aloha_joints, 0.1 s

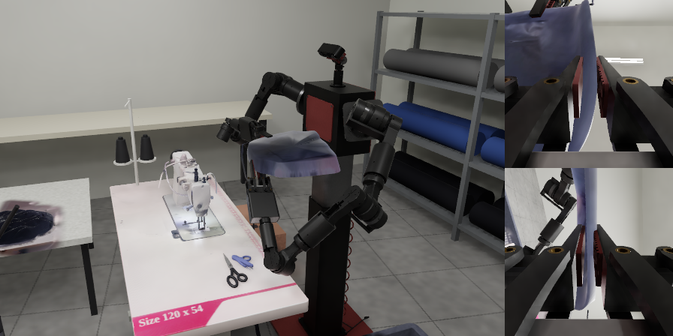R joints -69 82 79 -111 99 52 -139, 307 135 386, -12 99 4, 14 -3 99, 8. L joints 59 55 -30 -44 -24 -111 137, 425 297 343, -12 -79 60, 99 -10 8, 12. Camera 936 1678 870, -32 -88 -34, -94 34 0
[1.031, 0.959, -0.525, -0.774, -0.425, -1.935, 2.387, 0.14, -1.202, 1.429, 1.371, -1.932, 1.731, 0.908, -2.423, 0.09]

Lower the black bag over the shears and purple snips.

[0.965, 0.988, -0.519, -0.693, -0.398, -1.993, 2.421, 0.00, -1.186, 1.404, 1.372, -1.958, 1.701, 0.915, -2.456, 0.00]
